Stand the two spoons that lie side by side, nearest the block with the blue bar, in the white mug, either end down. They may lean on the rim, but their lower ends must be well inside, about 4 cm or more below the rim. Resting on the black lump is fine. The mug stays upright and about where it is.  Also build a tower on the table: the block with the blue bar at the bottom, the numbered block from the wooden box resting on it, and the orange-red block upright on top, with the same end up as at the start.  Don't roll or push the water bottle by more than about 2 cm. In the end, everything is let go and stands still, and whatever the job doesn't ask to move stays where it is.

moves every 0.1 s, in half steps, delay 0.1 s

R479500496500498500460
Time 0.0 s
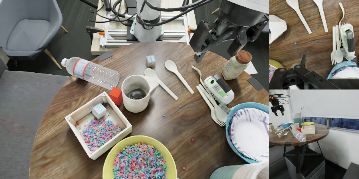C563 R547590316495599489596508525088e520522440

R457502490500498500460
R430504483503492500460
R408506477503486500467
R401508475503482500477
R400510473504480502486
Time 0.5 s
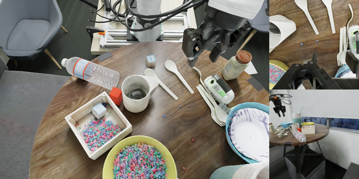C563 R538591314496599490596507528051e519522439

R401510472504478502500
R402510469504476502500
R427506473501480502500
R426506468501480502500
R422508466502478503500
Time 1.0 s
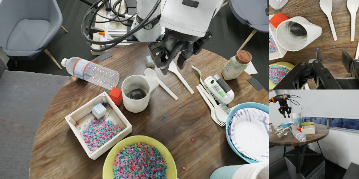C563 R521593312498600493592505539042e517521437

R411510465502476503500
R426506468500482503500
R423510468501482502500
R420512467502480503500
R409516466502476503500
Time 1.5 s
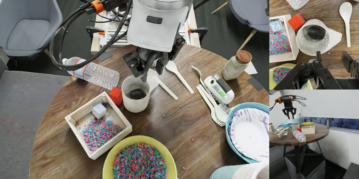C563 R508596309499600494587504549042e516521432

R426512468502482503500
R422516466502482503500
R419518466502480503500
R408522464502476503500
R424516469500482503500
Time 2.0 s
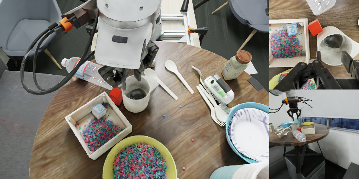C563 R493601306499600497580502560042e514522426

R423522468500482503500
R427524470501482502500
R429524469501482502500
R444518472501486502500
R457522472500490503500
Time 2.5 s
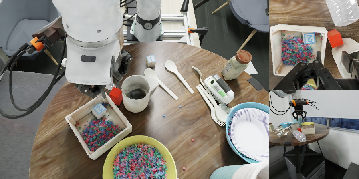C563 R482605304499600499574502567042e512522420

R468522474498492501500
R473524478498492501500
R473522480498494501500
R474518482
R480516483
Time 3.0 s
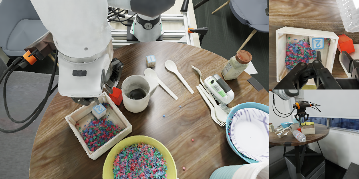C563 R478611301498600500572501570042e511523416

R484514485
R485516486
R485516486
R487514490
R488508491
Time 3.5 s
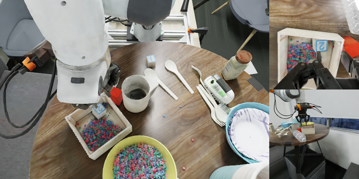C563 R476613300498600500572502570042e511524414

R491504492
R492502493
R492500493
R492500493
R494500495
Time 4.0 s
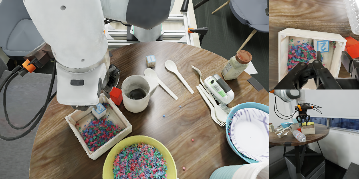C563 R476614300498600499571502570042e511524413

R495502496
hold
hold
hold
hold
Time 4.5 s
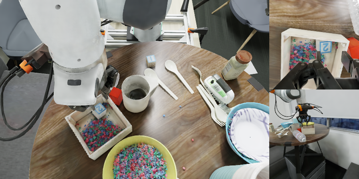C563 R475614299498600498571503570042e511524413

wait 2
R499504498
R498510497
R495514496
R494518495
R492520496
R492520496
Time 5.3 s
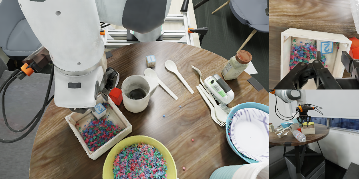C563 R474616299498600498571503570042e511524412

R495520496
R496520498
R496520498
R496520498
R496516498
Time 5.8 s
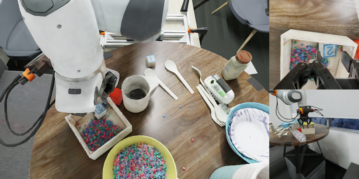C563 R474620298498600498571503570042e510525410

R497516500
R497516500
R497518500
R497518500
R497520500
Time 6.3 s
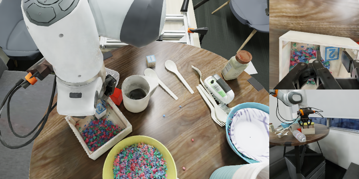C563 R473623298498600498571503570042e510525409

R497520500
R497518500
R497514500
R499512498
R500508500
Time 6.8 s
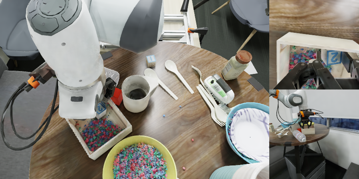C563 R473626298498600498571502570042e510525408

R500506500
hold
hold
hold
R500500500500498500460
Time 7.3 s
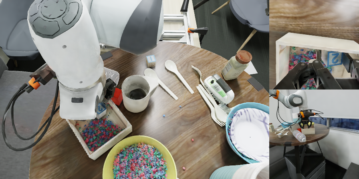C563 R473627298498600498571502570042e510525408

R500500500500498500460
R500500500500500500460
R500500500500500500468
R500500500500500500468
R500500500500500500468
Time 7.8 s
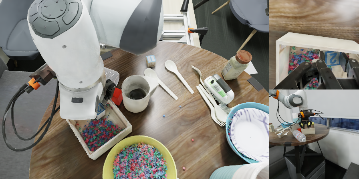C563 R473627298498600498571502571032e510525408

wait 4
R503476500
R506452501
R515410506503486498490
R525372516508474497490
R540358537511460494490
R554360555512454496490
R561392572512454496490
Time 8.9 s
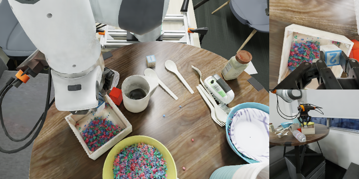C563 R475612299500600500561500579032e511524412

R564422582513456498490
R557446582512460499490
R555470589513462500490
R554484595513462500490
R551490594511464502490
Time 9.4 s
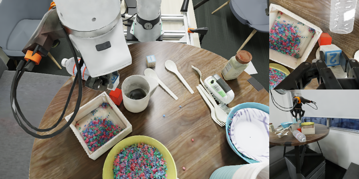C563 R486600310503600505538494592032e513522422

R553500598511462502490
R555506599511460502490
R554510595510462503490
R554520592511462504490
R553528590511462504490
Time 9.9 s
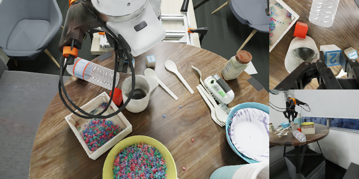C563 R497602323504599511515489598032e514521433

R549530586511464504490
R550536583510464503490
R545536576508464504490
R539532568505468504490
R532528559504474505490
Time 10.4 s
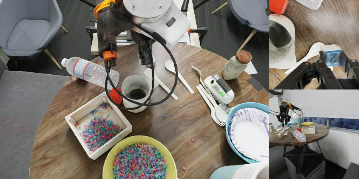C563 R508610335503598518492483598032e514522440

R523522548501482504490
R516516538499486506490
R513512530498490507490
R509508526498492507490
R506504521498494507490
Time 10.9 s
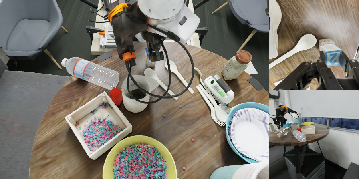C563 R513615342502598520482480596032e514522445

R503504518498496507490
R501506514498496507490
R501508514498496507490
R502510516498496507490
R500504513498498507490
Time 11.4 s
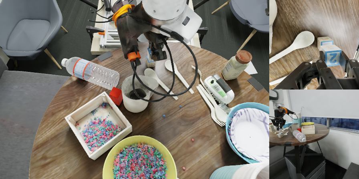C563 R515617344501598520480480596032e514523447

R498500511496498505490
R496496508496498505490
R495494506496500505490
R495492506
R495492506
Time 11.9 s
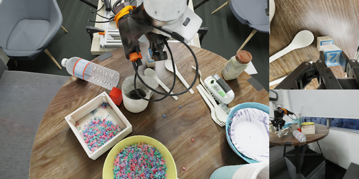C563 R515618344501598520480481596032e514523447

R495494506
R496496505
R498498504
hold
hold
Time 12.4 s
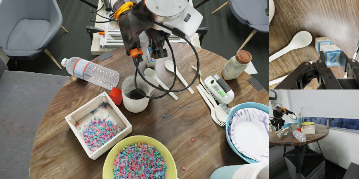C563 R515617345499598519479482596032e514523449

hold
hold
hold
R499508498
R496512498
R495516496
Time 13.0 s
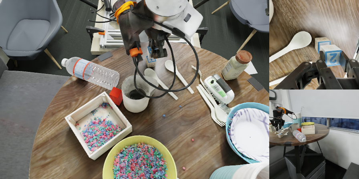C563 R515618345499598519480481596032e514523450

R495518496
R494520495
R494520495
R494518495
R494514495
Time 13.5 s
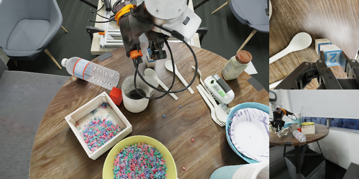C563 R515620346498598518480482596032e514523449

R495510494
R495506494
R495504494
R495504494
R495504494
R495504494
R496502495
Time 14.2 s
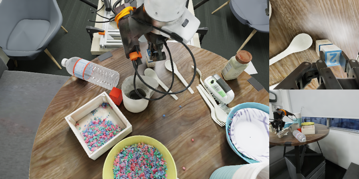C563 R514621346499598519481482596032e514523449

R498500497
hold
R500496497
R499496498
hold
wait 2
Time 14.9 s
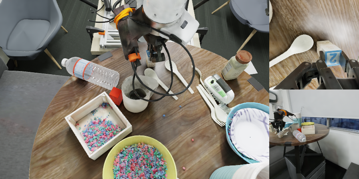C563 R514621345499598519481482596032e514523448

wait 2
R498500501503498500522
R498500501503498500522
R500500503502498499522
R500500503502498499515
R497478500500500500506
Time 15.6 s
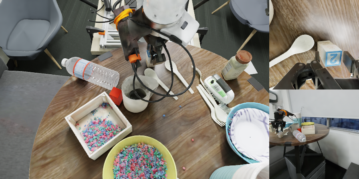C563 R514622345499598519480481596051e514523448

R492456496500502500500
R467426480492514499490
R442408466485524496490
R418400454479532496492
R405402447476538495500
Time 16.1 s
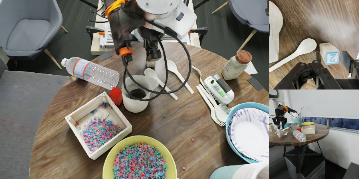C563 R509612340500599515485486598044e514523448

R418418441479538496500
R436436438482536496500
R454450432482532496500
R477470442488524497500
R486486428488522494500
